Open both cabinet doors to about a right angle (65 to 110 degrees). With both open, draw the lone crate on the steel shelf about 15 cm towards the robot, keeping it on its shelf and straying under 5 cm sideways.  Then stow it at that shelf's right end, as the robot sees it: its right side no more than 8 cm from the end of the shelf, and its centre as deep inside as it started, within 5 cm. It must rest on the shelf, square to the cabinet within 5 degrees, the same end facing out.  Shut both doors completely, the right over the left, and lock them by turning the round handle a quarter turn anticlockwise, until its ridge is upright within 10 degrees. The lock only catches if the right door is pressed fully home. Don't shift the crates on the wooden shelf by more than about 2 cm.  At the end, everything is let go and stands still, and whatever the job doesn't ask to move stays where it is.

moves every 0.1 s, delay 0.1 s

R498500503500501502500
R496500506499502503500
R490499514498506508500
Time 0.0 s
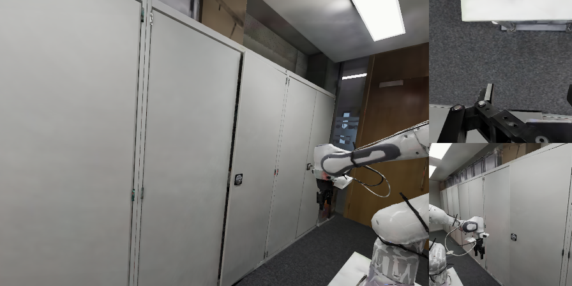C505 R659594461520598499420516442087e694496357

R484499521496509512500
R478498531494513516500
R475498538493515519500
R473498542492515520500
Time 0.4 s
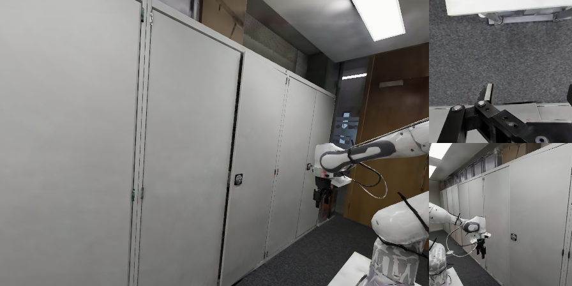C505 R655594465508600496414505449087e693495361

R472498544491515520500
R470498545491515520500
R470498546492514520500
R470499546492514520500
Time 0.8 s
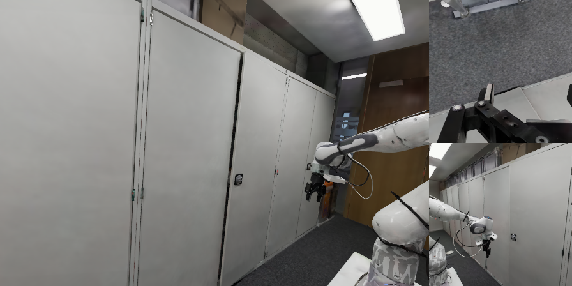C505 R647593476485598489408482465087e690490373

R471499546493514520500
R471499546493514520500
R472498547493514520500
R472498547494514520500
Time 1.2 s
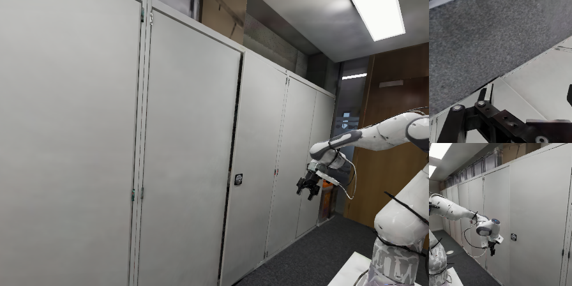C505 R639592486462591486410460482087e687487386

R473498548494514520500
R473499547494514520500
R472499545494514519500
R470499541497514519500
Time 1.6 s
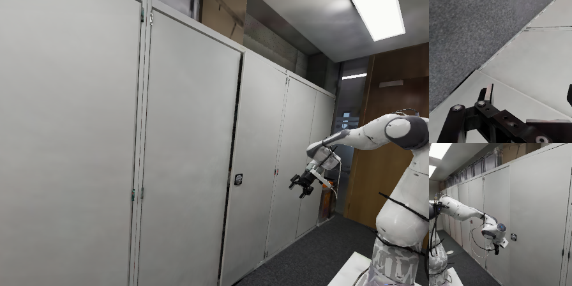C505 R631592498441580490420440499087e682487397

R467498538499514519500
R464498534503514519500
R462498532506515518500
R461499530509516517500
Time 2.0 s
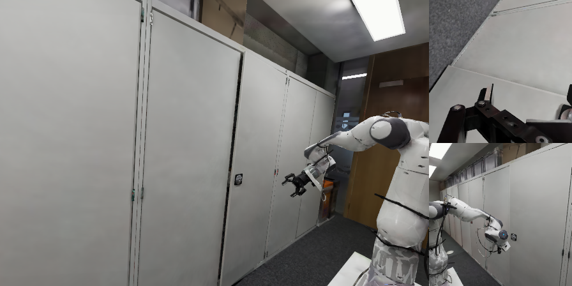C505 R621591508424566500435425512087e677488405

R461501526510516517500
R461502523510516516500
R462503521510516516500
R462503522510517516500
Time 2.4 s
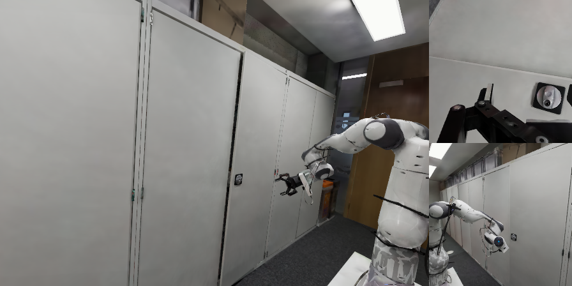C505 R608590516414548519453413514087e672488408

R462503522510517516500
R463504522510517515500
R462504522510517515500
R464503521509515515500
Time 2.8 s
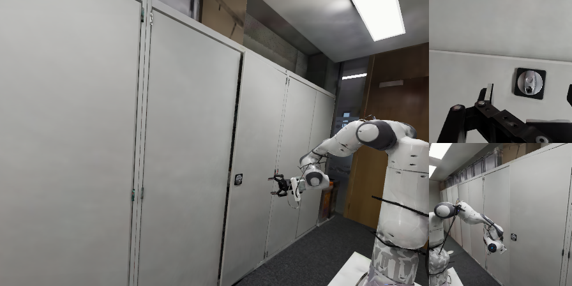C505 R597590522413530539473404512087e667490412

R468502519509513513500
R474502518508511511500
R483500515506508507500
R485499514505507506500
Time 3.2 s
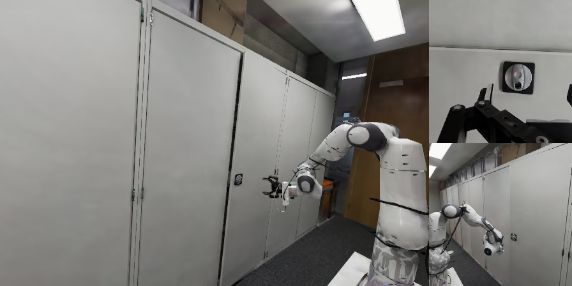C505 R587591526416515552487401507087e660492416

R486497514505506506500
R485496513505506506500
R485498511504505505500
R486499510504504504500
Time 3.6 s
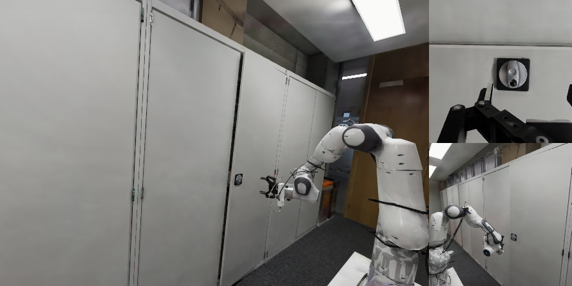C505 R584590529419508558494400504087e657493418

R489499509503503503500
R489499509503503503500
R489499509504504504500
R490499508503503504500
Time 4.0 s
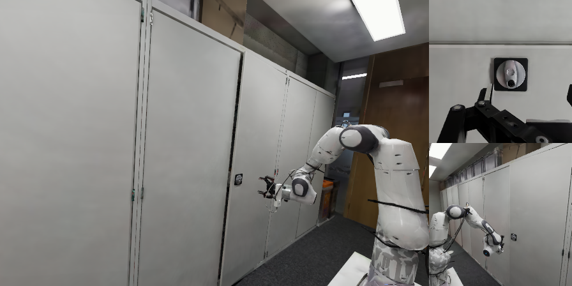C505 R582590530420504560497400503087e654494420

R491500507503502502500
R494500506
R495498506
R496498505
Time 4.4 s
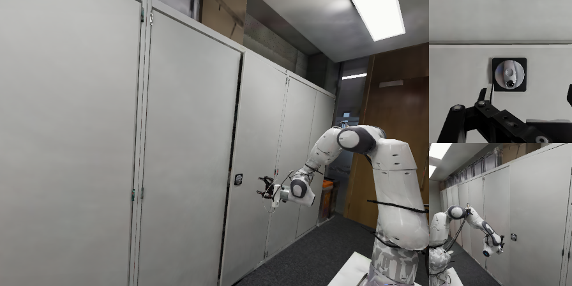C505 R580590531421502561499400502087e653495421

R496498505
R496499503
R497500502
R498500501
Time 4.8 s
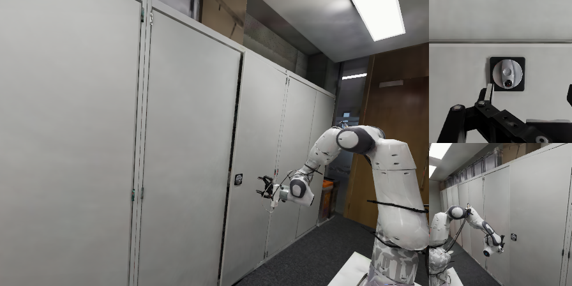C505 R580590532422500562500400500087e652496421

hold
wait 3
R498501504
R495502509
R486505521500501500485
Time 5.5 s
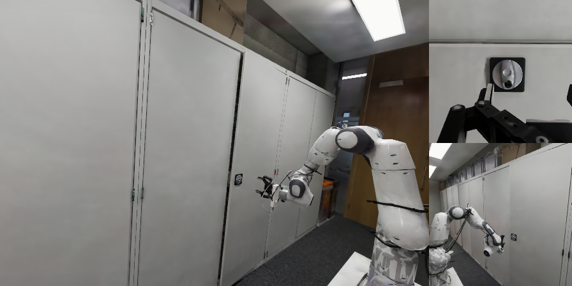C505 R579590532422500562500400500087e651496422

R479508531499502500485
R480509529499502500488
R477513533498502500482
R476515537497502499484
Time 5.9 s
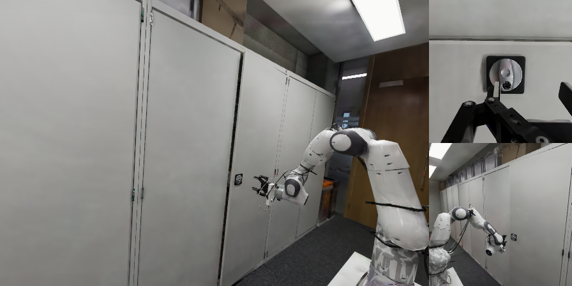C505 R574590539423498563501400498071e647499425

R474514541497502499487
R471513544496502500488
R470513546496502500492e483529529
R476512539496501500494e488525526
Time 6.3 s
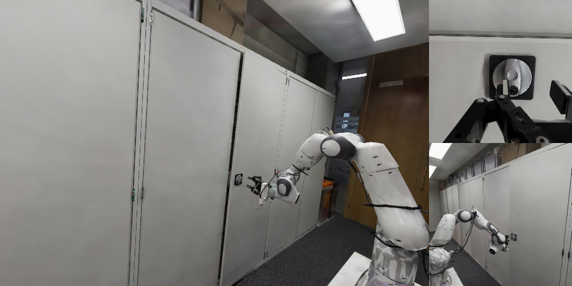C505 R567592548424498565500400497050e641505431

R480510536496501500500
R485507535496502501500
R487505530497502501500
R488503525497501501500
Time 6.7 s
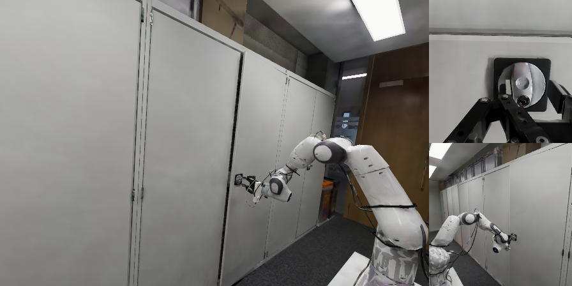C505 R560594557424499565500400497048e638512437

R492503520496501500500e503511515
R495502517496501500500e506508514
R499501514497501500500
R501500512
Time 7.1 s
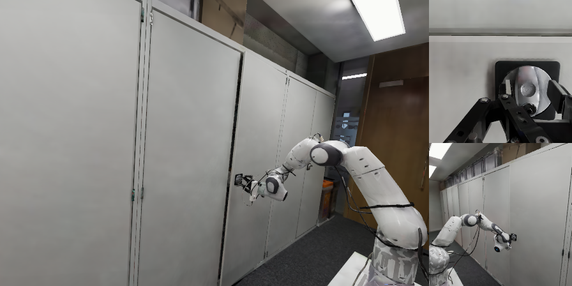C505 R556595561425498566501400499048e637515440

R502501508498500499460
R502502506498500499460
R502501504498500498460
R502501504498500498466
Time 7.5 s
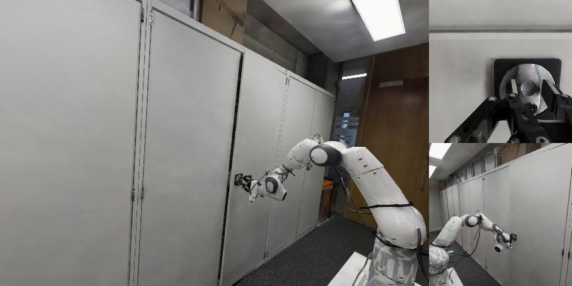C505 R556595563425498566502400499032e637516441

R503501504498500499471
R503501503499500499471
R503501503499499499471
R504501503
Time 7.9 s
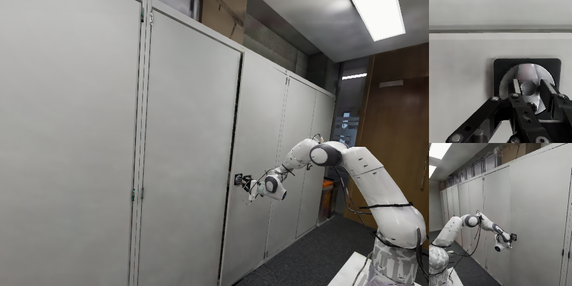C505 R555595563425499566501400499029e637516441

R504501502
R504501502
R504501502
R506501500
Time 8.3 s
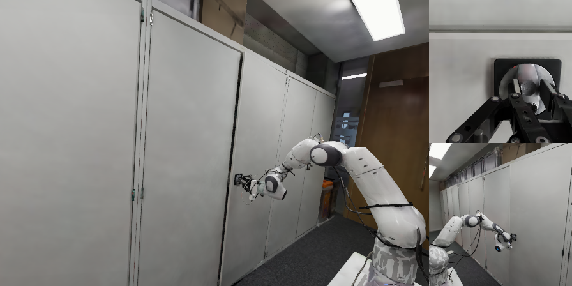C505 R555595563424500565500400499029e638516441

R507501498
R513501492499499500490
R519501486e516487498
R529501476499497500490e523480494
R538501467499495501490
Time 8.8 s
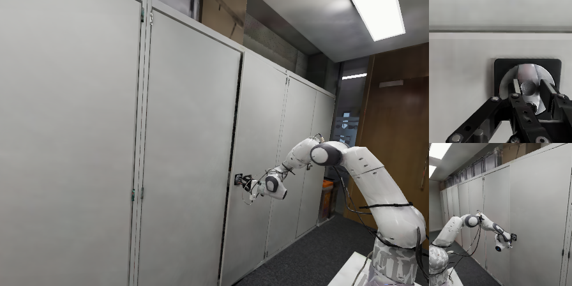C505 R556595562423500564500400500029e639515441

R546501460499494501490
R552501457499494501490
R548501462499496501490
R550501463499497501490
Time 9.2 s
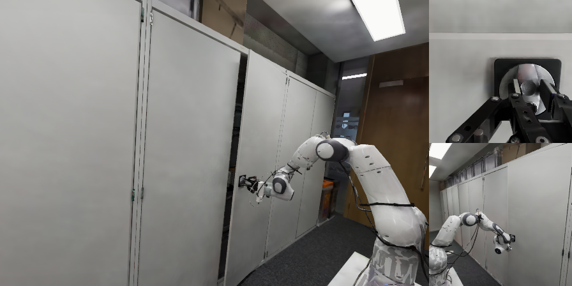C505 R564595554418500557500400500029e645510440

R552501464499497501490
R553501464499496501490
R556501465499496501490
R558501465499496501490
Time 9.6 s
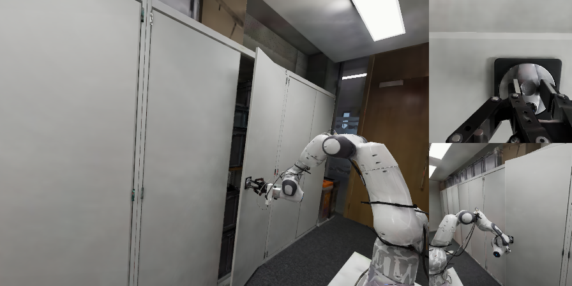C505 R574595545414501552499400500029e651505436

R559501466499496501490
R548501475
R548501477499498502490
R549501478499498502490
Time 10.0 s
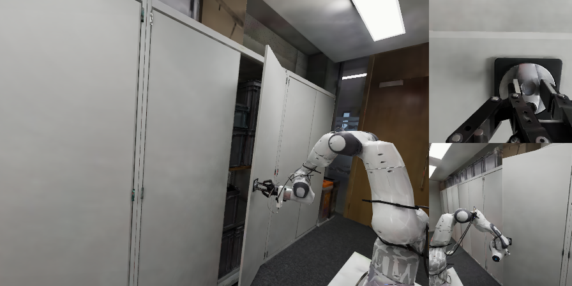C505 R585595537411501545499400500029e657501433

R553501477499497502490
R544501483
R547501483499499502490
R549501484499499502490
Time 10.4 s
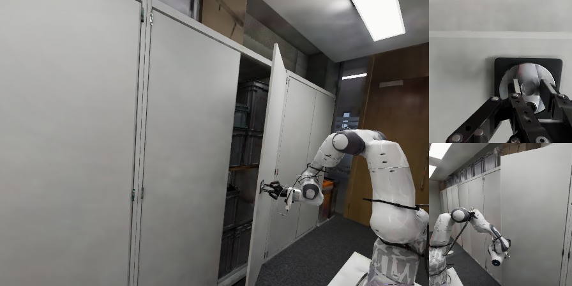C505 R596595531408501539499400499029e661499432

R554501482499497502490
R544501487
R547501488499499502490
R548501489499499502490
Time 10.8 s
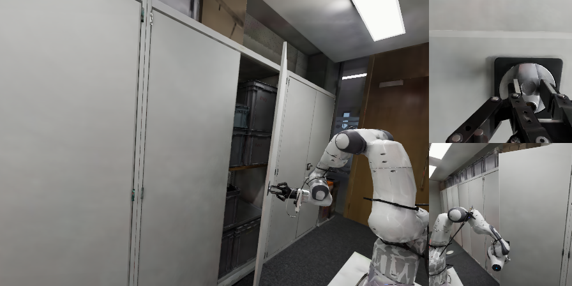C505 R606595525406501533499400499029e665498432

R551501489499498502490
R555501489499497502490
R557501490499497502490
R554501492499497502490
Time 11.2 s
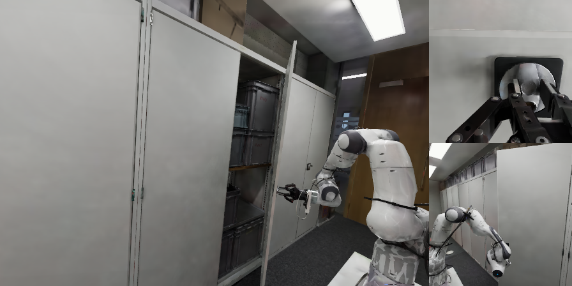C505 R619595521404501527498400499029e670498432

R553501494499497502490
R550501496499496503490
R546502498499495503490
R545502500499494503490
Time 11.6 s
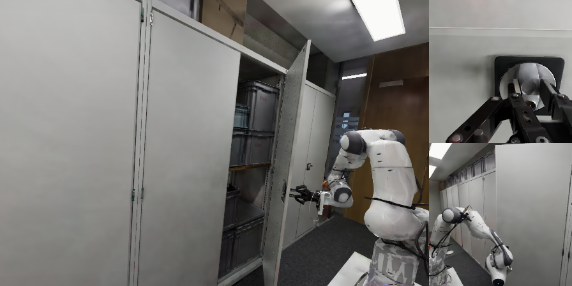C505 R635595516403502523498400499029e675498433

R545502501498494503490
R543502502498494503490
R544502504499494503490
R545502505499494503490
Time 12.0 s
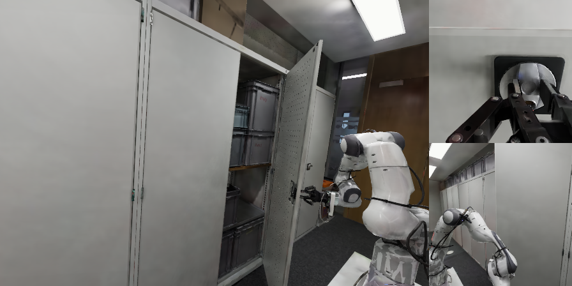C505 R649595514401502516498400500029e680501438

R544502506499494503490e517522525
R546502507499494502490e519524525
R547502509499494502490
R544502509499494502490
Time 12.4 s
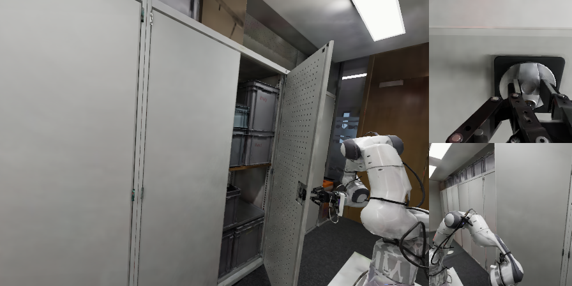C505 R663595514401502510498400499029e685506443

R543502511499494502490
R543502512499493502490
R541503512498493502490
R541503514498492502490
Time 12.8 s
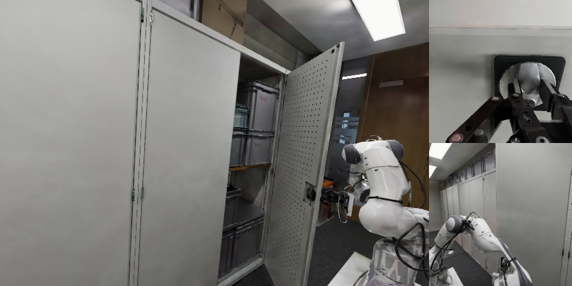C505 R678595515400502505498400499029e692512448

R543503515498492502490
R539503515499492502490
R539503517499492502490
R539503518499492502490
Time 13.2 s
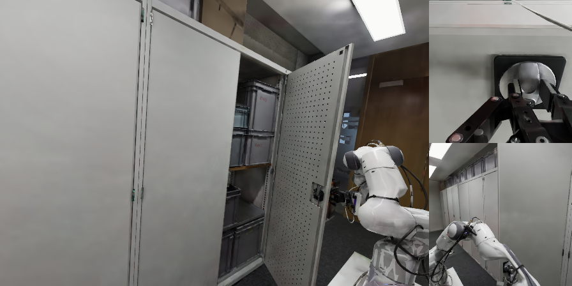C505 R691595517400501500499400499029e699520453

R530503516499492502490
R527503516499492502490
R522503515499493502490
R518503514499493502490
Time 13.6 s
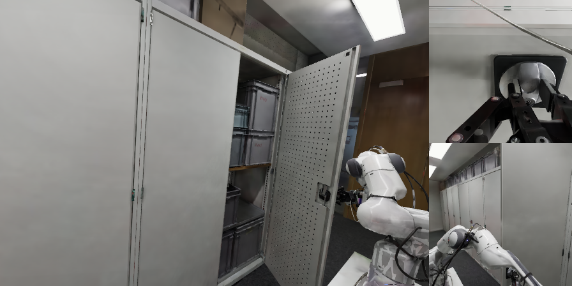C505 R703595520400501495499400499029e706529456

R512503512499495502490
R510503512499496502490
R508503511499496502490
R506503511499497502490
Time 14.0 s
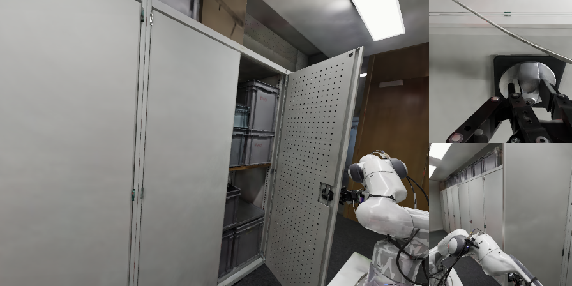C505 R709595522400501491499400499029e711535457

R505503511499497502490
R505503510499497502490
R504503510499498502490
R504503510499498502490
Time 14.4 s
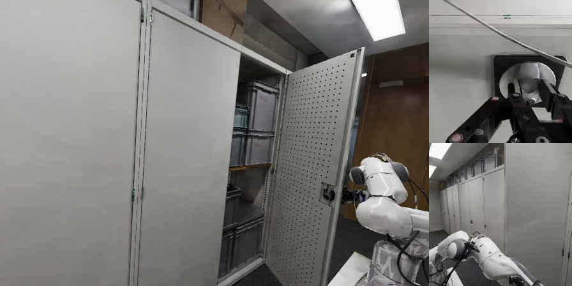C505 R712595523401501489499400499029e714539457

R501503509
R499503508
R496503507
R495503507
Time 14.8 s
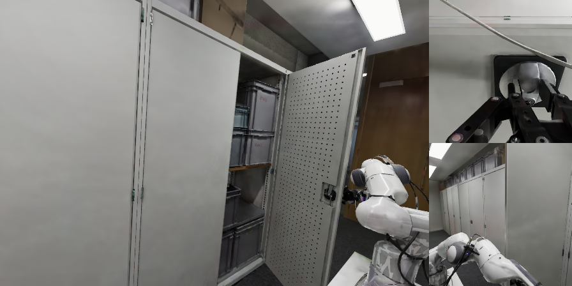C505 R714595524401501488499400499029e716542457

R494503506
R494503506
R494503506
R494503506
R497502502499500501514
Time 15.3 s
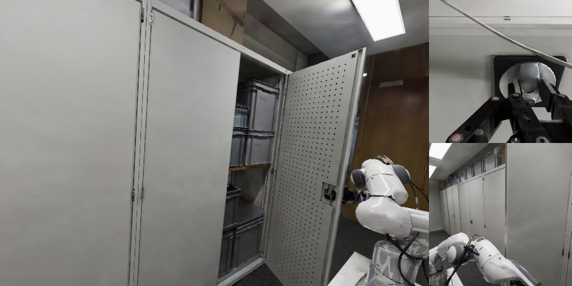C505 R714595524401501488499400499029e716542457

R501501498500500500513
R502501498500500500513
R502498496500499501506
R502494496500499503500
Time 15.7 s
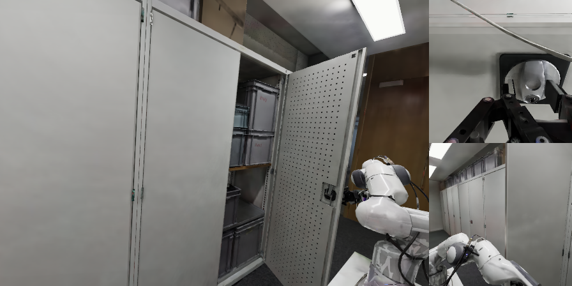C505 R716596524401503490497400500042e716543457

R503494496500500503500
R510493494500502503500
R516492491500504503500
R521490481501507504500
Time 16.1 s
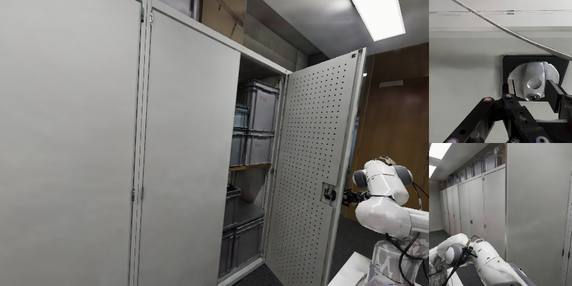C505 R719598523400503493497400501042e718543456

R523489473501509504500
R515488474502507505500
R509485467503507505500
R504482462503506505500
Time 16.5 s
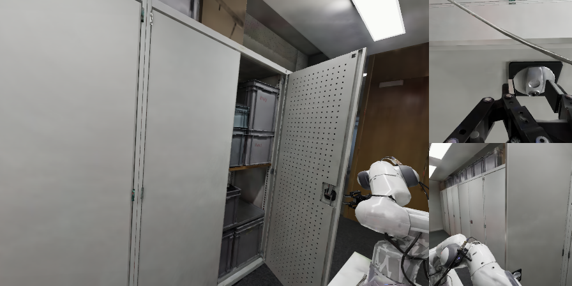C505 R730600517400504502496400503042e722542453

R501480456504506505500
R497478451504507505500
R493476449504508505500e489454482
R489476455505507505500e488457483
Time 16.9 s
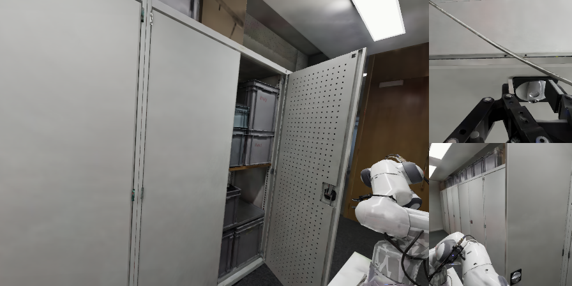C505 R735601505400504509496400505042e722537450

R475476461505508505489
R462478464505508504489
R458480471505507503492
R448480475505506503489
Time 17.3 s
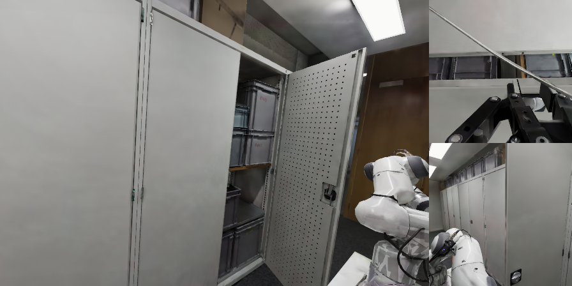C505 R734600493401503516498400505031e721528446

R441480479505506502489
R436481479505506502489
R447481483505505502500
R446480482505505503489
